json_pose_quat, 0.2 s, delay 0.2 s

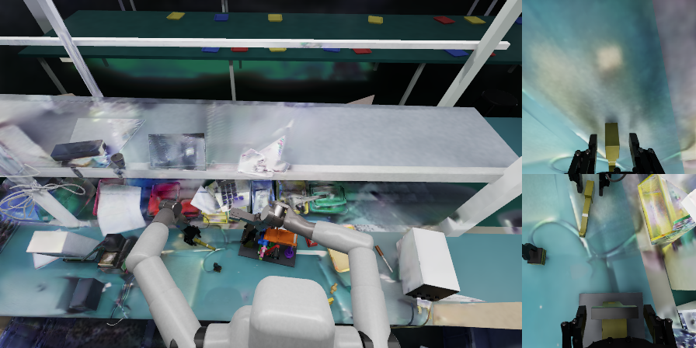R 457 135 122, 10 49 -87, 98 -19 0, 69. L 466 382 25, -11 -29 -95, 93 -36 1, 38. Camera -52 57 1192, 63 0 -77, 2 -100 1
{"right": {"position": [0.457, 0.135, 0.122], "rotation": [0.164, -0.746, -0.614, -0.200], "gripper": 0.069}, "left": {"position": [0.466, 0.382, 0.025], "rotation": [0.089, 0.816, 0.557, -0.126], "gripper": 0.038}}

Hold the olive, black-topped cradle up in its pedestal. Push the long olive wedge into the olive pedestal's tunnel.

{"right": {"position": [0.458, 0.141, 0.113], "gripper": 0.018}, "left": {"position": [0.464, 0.381, 0.016], "rotation": [0.086, 0.817, 0.557, -0.124], "gripper": 0.000}}
